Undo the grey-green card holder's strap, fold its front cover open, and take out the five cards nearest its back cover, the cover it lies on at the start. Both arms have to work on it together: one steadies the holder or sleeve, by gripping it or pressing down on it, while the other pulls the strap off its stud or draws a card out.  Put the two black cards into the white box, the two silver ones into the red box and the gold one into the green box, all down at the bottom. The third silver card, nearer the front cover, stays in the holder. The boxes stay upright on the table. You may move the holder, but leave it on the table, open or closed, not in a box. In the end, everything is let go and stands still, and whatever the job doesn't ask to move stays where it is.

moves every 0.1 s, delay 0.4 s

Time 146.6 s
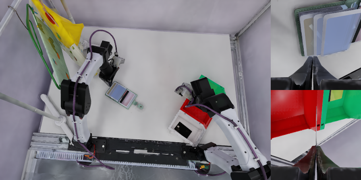C573 R586699303522592532548461578001 L464725334525595481580469449000

R498531501
R497532503
R495528508503501502500
R495530507503501502500
R495520507503501502500
R495515507504500502500
R495512507504500502500
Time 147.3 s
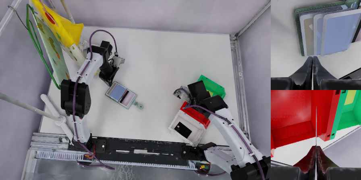C573 R586710301523593529549463579000 L464725334525595481580469449000

R496514505
R497513503
R496511504
R497506503
R497506503
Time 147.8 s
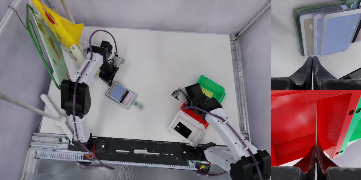C573 R586718302523592530550462578000 L464725334525595481580469449000

R497507502
R497509501
R497509501
R497505501
R497502502
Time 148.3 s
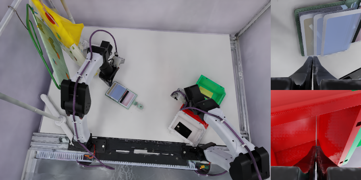C573 R586722303523592531550462578000 L464725334525595481580469449000

R497500502501500500514
R498500501500500500513
R498500500500500500512
R498500500
R498499501
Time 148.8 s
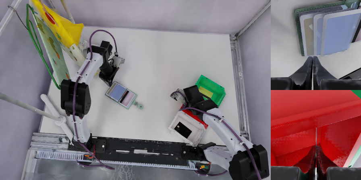C573 R585725303523592531550461577001 L464725334525595481580469449000

R498499501
hold
hold
hold
hold
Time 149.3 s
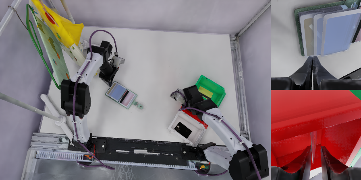C573 R585725303523592531550462577013 L464725334525595481580469449000

R499486500 L512496491499500499500
R499472499 L524493483498500498500
R499472499 L523493483
R499464499 L524492481499499497500
R501459495500501501500 L522490482500498496500
R501451495 L523488482501497496500
R491455497498507507500 L526491483502498496500
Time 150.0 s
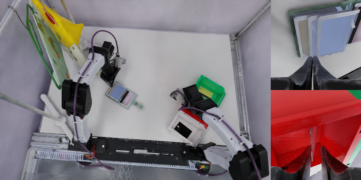C573 R584722303523592531550462577013 L467725332524595480580469449000

R482466495496513512500 L528497483502498496500
R473483493493517517500 L527503483502498496500
R468499491491519520500 L525507485502497496500
R465506490490520521500 L518503492503497496500
R462505491491521523500 L512496498503498496500
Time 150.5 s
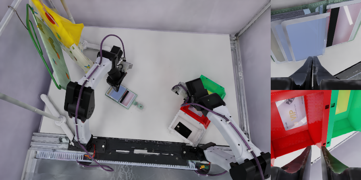C573 R583706307521592534554460574013 L476725325524594477580467450000

R460502495493522524500 L507491502504498496500
R459501496494522524500 L503490501503498496500
R459501497494522524505 L503490501503499496500
R458500498494521524505 L502490500503499496500
R457499501495521525505 L502491500502499497500
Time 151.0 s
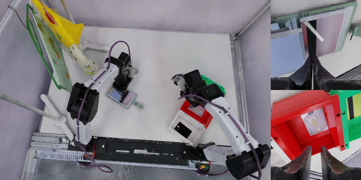C573 R573705307509596525576477561013 L482730320524594477580467450000

R455498503496521525500 L501495499
R454498505497521526500
R454497506497521526500 L499503499
R454498507496521526500 L498503500
R455500506495521525500 L498503500
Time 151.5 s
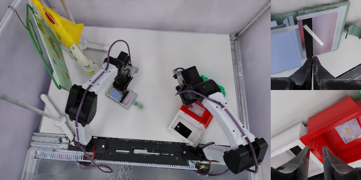C573 R561707307493598519592499539019 L483727321527594480579466450000

R455503504494521525500 L499502500
R455504503494521525500 L499502500
R453503504495521525500 L500502499
R452502507496521526500 L500502499
R448502510497521526505 L500502499
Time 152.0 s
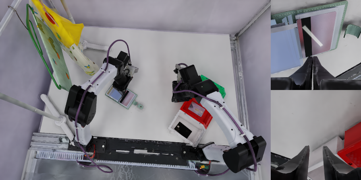C573 R548706310475594521596523513019 L483727321528594480579465450000

R446503512498521526505 L500502499
R445504514498519525500 L500502499
R445507516498517523500 L500502500
R449508516499515521500
R451510517499514519500
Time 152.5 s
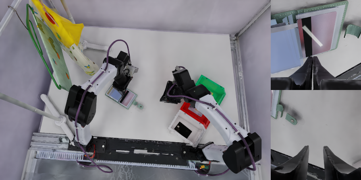C573 R534711311460588525589544486022 L483727321528594480579465450000

R455509516500512517500
R459507517501511515500
R466506515502509512500
R477501512502507509500
R482501512503504507500
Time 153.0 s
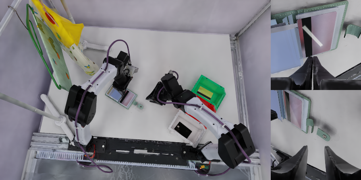C573 R517718314449580530574559467024 L483727321528594480580465450000

R487503510503503506500
R487505509502501504500
R488504507502500504500
R489503506502500503500
R489499508503500504500
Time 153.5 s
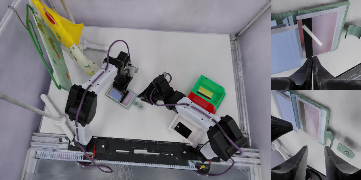C573 R508721317445576535565565460024 L483727321528594479580465450000

R489498508503500504500
R488498509503499504500
R489495508504499503500
R490492507504499503500
R492489507504499504500
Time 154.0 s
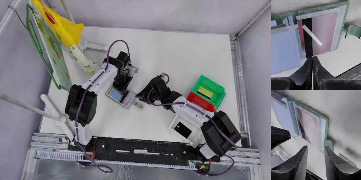C573 R505726319445576535563565458024 L483727321528594479580465450000

R492487507504499504500
R493488507504499504500
R493488507504499504500
R494489506504499503500
R496492504503499503500
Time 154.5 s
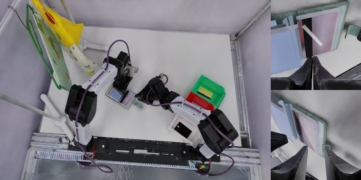C573 R504728319445576535563565458024 L483727321528594479580465450000

R498495502
R499497500
hold
hold
hold
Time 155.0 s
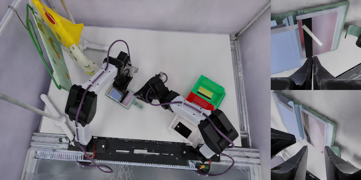C573 R502726321443573538561568460024 L483727321528594479580465450000

R499502500 L500506500
R497505500 L500513500
R496507501 L500519500500501500500
R494509502 L499524500
R493512502 L496521499
R493513502 L492517499
R494510501 L491511502
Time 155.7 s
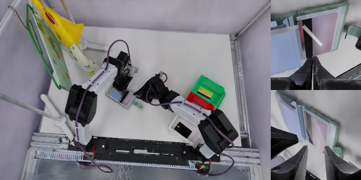C573 R502725321443572538561569461024 L484728321528594480580465450000

R495507500 L489510503
R496505499 L489513502
R497504499 L491515500
R497504499 L494516499
R498505499 L495517498
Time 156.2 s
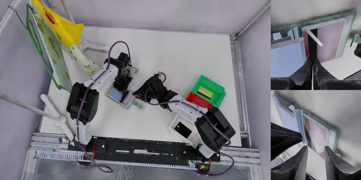C573 R501728322442572538561569461024 L483732322528594479579465450000

R498505499 L495518497
R499504499 L494519497
L494516497
L494514497
L494513496
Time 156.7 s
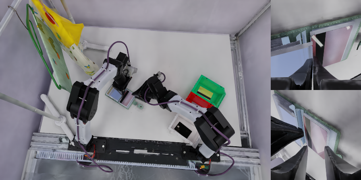C573 R500728322442572538561569461024 L482733323528594480579465450000

L494513496
L494513496
L494513496
L494513496
L494512496
L494512496
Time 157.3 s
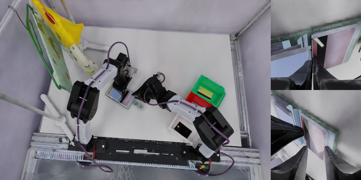C573 R500729322442573537561569461024 L482735323528594480579465450000

L494512496
L494512496
L494512496
L494512496
R501502501 L494512496
R502505502 L494512496
R502505502 L494512496
R501507502 L494512496
R501508503 L494512496
R501507503 L494512496
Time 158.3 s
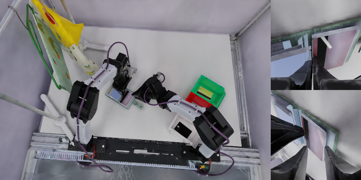C573 R500729322442572538561569461024 L482735323529593479579464451000

R501505502 L494512496
R501503502 L494512496
R501501502 L494512496
R502502502 L494512496
R502502502 L494512496
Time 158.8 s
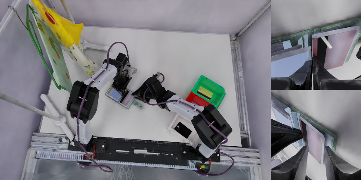C573 R499731322442573537561569461024 L482735323529593479579464451000

R502502502 L494512496
R502502501 L494512496
R502501501 L494512496
L494512496
L494512496
L494512496
L494512496
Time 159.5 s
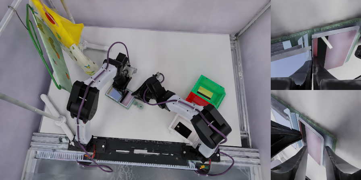C573 R499731323442573537561569461024 L482735323529593479579464451000

R499502500 L494512496
R498504501 L494512496
R497505501 L494512496
R498505502 L494512496
R498502502 L494512496
R497500503 L494512496
R496499503 L494512496
R495499504 L494512496
R494496504 L494512496
R493494505 L494512496
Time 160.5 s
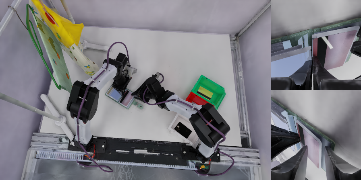C573 R499733323442573537561569460024 L482735323529593479579464451000

R494494503 L494512496
R496496502 L494512496
R497498499 L494512496
R498500498 L495511496500502502500
R498500498 L495511496500502503500
